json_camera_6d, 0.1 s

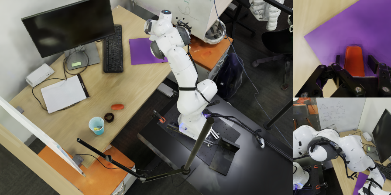R 99 -355 2114, -9 61 79, -89 -40 21, 64. Camera 1733, 0 -46 -89
{"arm": {"position": [0.099, -0.355, 2.114], "rotation": [-0.441, 0.685, -0.580, -0.893, -0.397, 0.211], "gripper": 0.064}}

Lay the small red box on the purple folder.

{"arm": {"position": [0.100, -0.356, 2.112], "rotation": [-0.441, 0.686, -0.579, -0.893, -0.395, 0.213], "gripper": 0.064}}
